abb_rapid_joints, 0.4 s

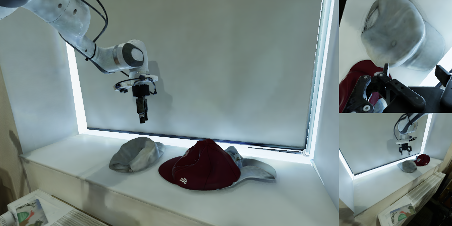R joints -4 46 -6 -69 -2 109 63, 715 -123 149, -13 -7 -99, 94 30 -14, 87. Camera 57 -441 339, 94 28 -21, 28 -96 -5
MoveAbsJ [-4.3,45.6,-5.6,-69.1,-1.6,109.3,63.5], vmax, fine, tool0;
g_MoveTo 87.4;

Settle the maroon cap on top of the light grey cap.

MoveAbsJ [-9.8,39.1,-2.9,-76.7,-3.3,113.6,38.5], vmax, fine, tool0;
g_MoveTo 87.6;
